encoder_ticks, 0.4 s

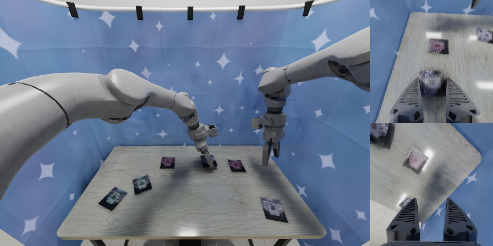R joints 44 -28 -149 -65 74 -67 53, 357 -396 114, -20 -14 -97, 56 -83 0, 97. L joints -26 -4 134 -49 -82 25 -43, 437 -118 38, 2 -38 -92, -100 -8 1, 84. Base. Camera -120 23 597, 87 -1 -50, -1 -100 0
2552,1725,356,1312,2887,1287,2648,97,1749,2005,3572,1488,1113,2328,1554,84,0,0,2048

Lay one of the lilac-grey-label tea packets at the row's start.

2552,1725,356,1312,2887,1287,2647,98,1675,2239,3555,1256,1220,2291,1563,82,0,0,2048
